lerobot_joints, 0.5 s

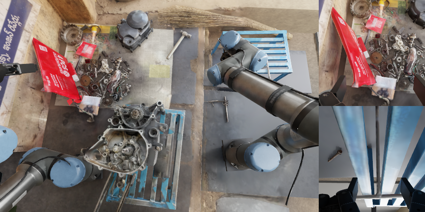R joints -65 -100 -121 -73 55 -53, 458 -506 256, -6 -65 -75, 100 -10 0, 60. L joints 71 -127 112 -103 -82 -16, 372 451 587, 48 -2 -88, -3 -100 1, 88. Camera 85 -2 1119, 22 1 -98, -8 -100 -2
{"right_j1.pos": -65.4, "right_j2.pos": -100.1, "right_j3.pos": -121.1, "right_j4.pos": -72.7, "right_j5.pos": 55.5, "right_j6.pos": -53.1, "right_grip.pos": 68, "left_j1.pos": 71.4, "left_j2.pos": -126.7, "left_j3.pos": 111.7, "left_j4.pos": -102.9, "left_j5.pos": -82.0, "left_j6.pos": -16.3, "left_grip.pos": 100}

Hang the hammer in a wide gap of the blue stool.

{"right_j1.pos": -62.6, "right_j2.pos": -97.2, "right_j3.pos": -117.1, "right_j4.pos": -77.7, "right_j5.pos": 57.4, "right_j6.pos": -54.1, "right_grip.pos": 69, "left_j1.pos": 71.4, "left_j2.pos": -126.7, "left_j3.pos": 111.7, "left_j4.pos": -102.9, "left_j5.pos": -82.0, "left_j6.pos": -16.3, "left_grip.pos": 100}
